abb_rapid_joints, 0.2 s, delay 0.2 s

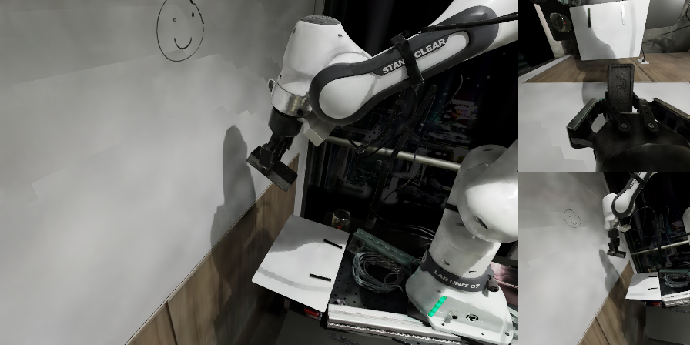R joints -4 -28 9 -150 1 138 6, 451 35 335, 26 -3 -96, 4 100 -2, 51. Camera 192 615 717, 38 -75 -54, -89 -45 0
MoveAbsJ [-3.9,-27.7,9.5,-149.9,0.6,138.1,6.4], vmax, fine, tool0;
g_MoveTo 50.7;

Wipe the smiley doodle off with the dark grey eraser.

MoveAbsJ [-2.5,-41.8,8.6,-157.3,1.4,154.2,5.3], vmax, fine, tool0;
g_MoveTo 11.1;
